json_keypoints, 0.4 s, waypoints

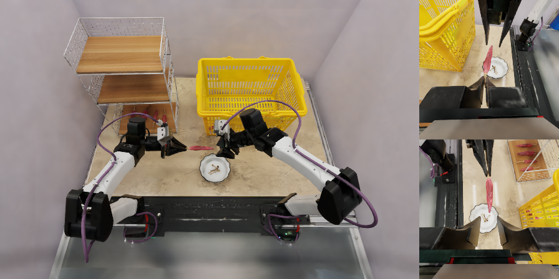R 222 -24 181, 5 85 -53, 100 -7 0, 44. L 230 115 175, 13 -97 -20, -99 -14 3, 4. Camera -162 17 957, 48 -1 -88, 0 -100 1
{"right": {"points": [215.2, -125.4, 244.0, 189.7, -21.6, 180.7, 253.6, -25.8, 180.5]}, "left": {"points": [214.3, 231.6, 199.0, 217.5, 113.4, 175.3, 241.8, 116.8, 174.5]}}

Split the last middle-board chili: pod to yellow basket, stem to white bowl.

{"right": {"points": [218.5, -61.5, 245.9, 192.9, 38.9, 177.3, 257.5, 34.0, 176.6]}, "left": {"points": [215.7, 230.0, 201.2, 217.9, 111.5, 179.5, 241.0, 114.3, 179.0]}}
